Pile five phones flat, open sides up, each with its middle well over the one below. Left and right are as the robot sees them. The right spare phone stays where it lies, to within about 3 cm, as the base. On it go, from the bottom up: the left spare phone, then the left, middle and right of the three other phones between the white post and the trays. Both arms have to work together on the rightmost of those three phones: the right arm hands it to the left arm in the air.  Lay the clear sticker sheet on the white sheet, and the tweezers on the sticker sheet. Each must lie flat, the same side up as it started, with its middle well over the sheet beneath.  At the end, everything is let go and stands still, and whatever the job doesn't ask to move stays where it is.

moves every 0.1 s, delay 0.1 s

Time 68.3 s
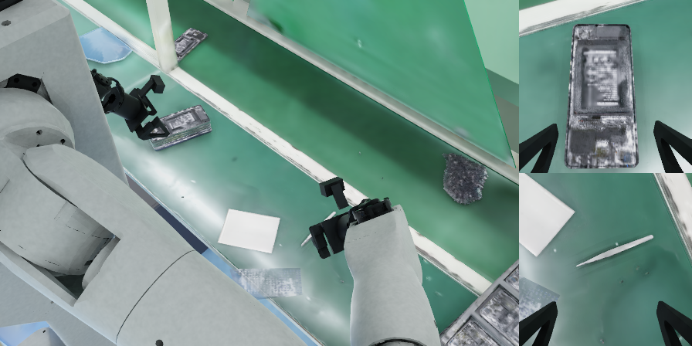C552 R538725388477588542588501547089e534635266 L435731476555579527546498411089e303650464

R480498490499481499500 L476487522
R480498490499480499500 L472493523
R480498490499480499500 L470496524
R480498491500480499500 L475488522
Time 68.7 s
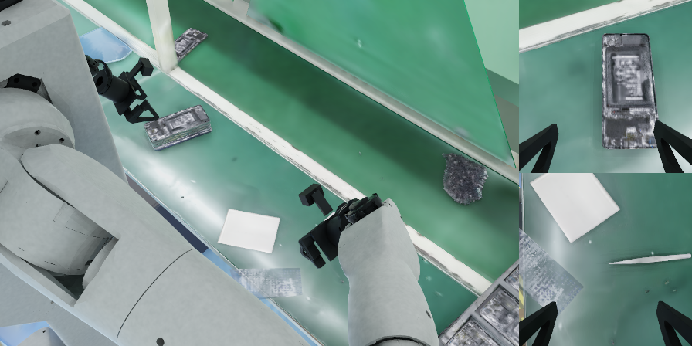C552 R530725383467589532572501570089e535635266 L428724483556578527545498411089e299636468

R480499491500480499500 L479481520
R479499491500480498500 L487479512
R479499491500480498500 L493480505
R478499491500480499500 L497489500
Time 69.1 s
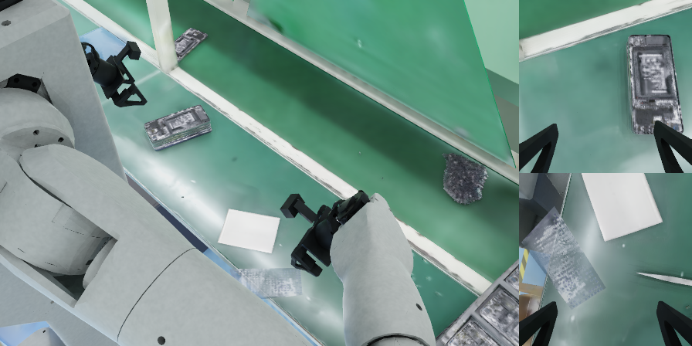C552 R522725378461590521550501587089e535635266 L421718490555579528546500411089e297622470

R479500492500480499500 L499496500
R479502492500480499500e499511504
R478503492500480499500e498512504
R475513490500480499500
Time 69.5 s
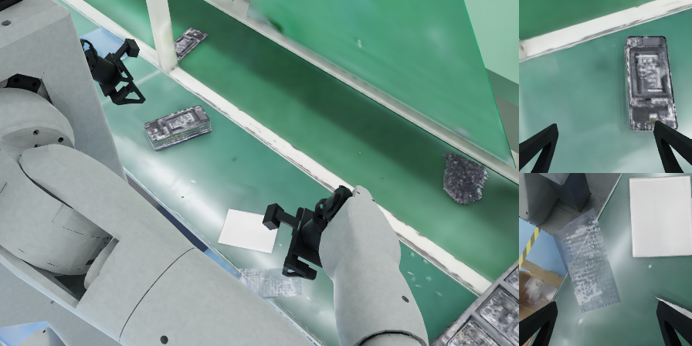C552 R515724375459591510523500597089e535636268 L421716490555579528546500411089e297619471

R472520486499479500500
R479523492499484500500
R486522497500490500500
R490521498500493500500
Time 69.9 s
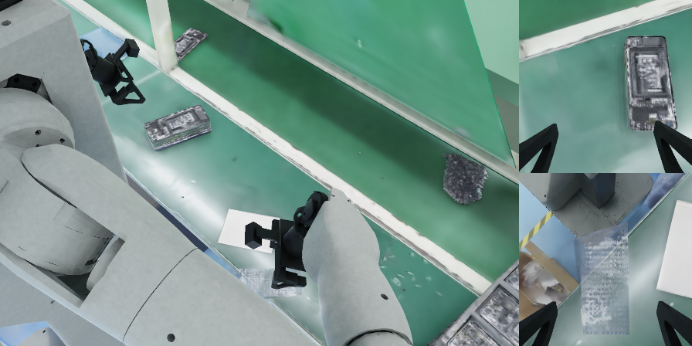C552 R507730371459591499500501600089e535641270 L421716490555579528546500411089e297619471

R496514498500497500500
R498511499
R499511500
R500512500500499500500
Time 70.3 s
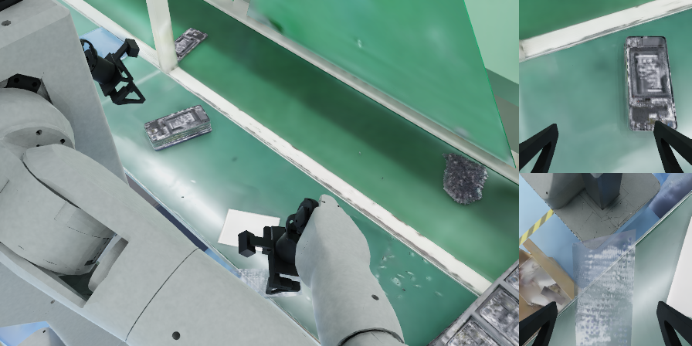C552 R504736370459591497494501600089e534645272 L421716490555579528546499411089e297619471

R499511501
R497509501
R498509500
R500509499
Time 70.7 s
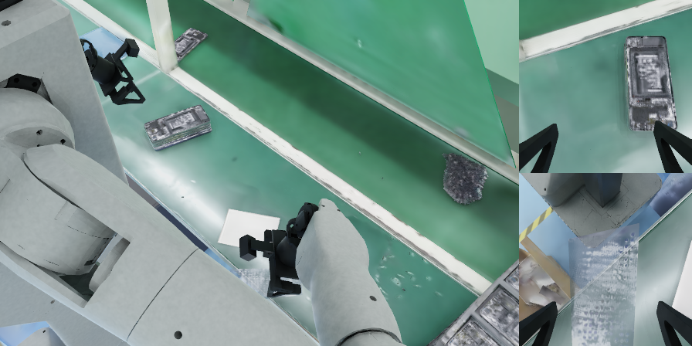C552 R505740370459591497493500600089e534646273 L421716490555579528546499411089e297619471

R499509499
R499506500
R499503500
hold
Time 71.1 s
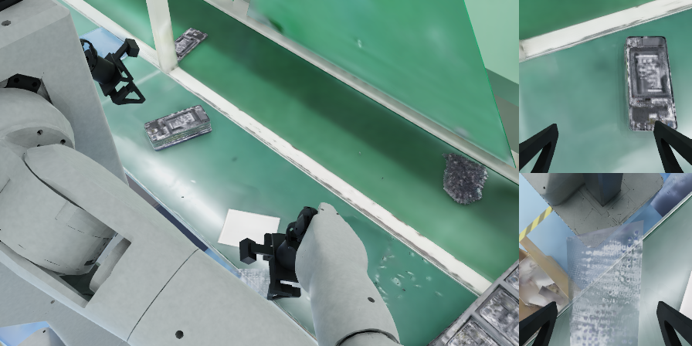C552 R505742370459591497493501600089e533647273 L421716490555579528546499411089e297619471

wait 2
R498503499500499500500
R497505497
R497505498
R498504499
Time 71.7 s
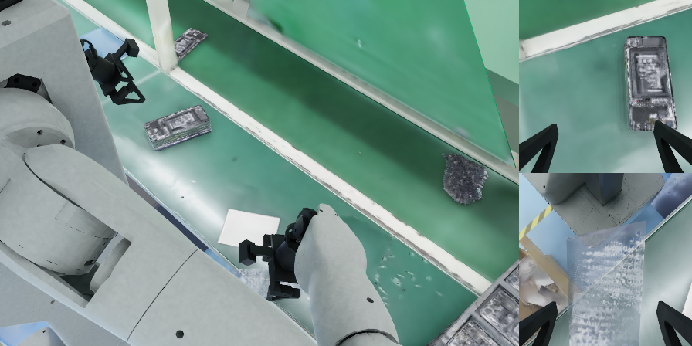C552 R504743369460591497492500600089e533648273 L421716490555579528546499411089e297619471

R500504500
R499504500
R499504500
R499503500
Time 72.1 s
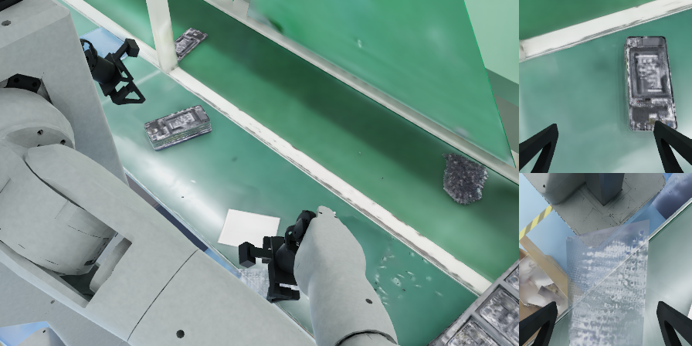C552 R504745369460591496492501600089e533648273 L421716490555579528546499411089e297619471

R499503501
R499503500
R499503500
R499502500500499500477
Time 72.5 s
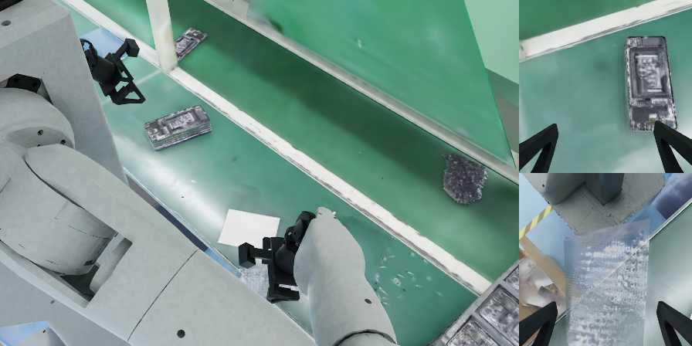C552 R504746369459591497492500600089e533649273 L421716490555579528546499411089e297619471

R499501500500500500477
R500501501500500500486
R500501504
R500501504
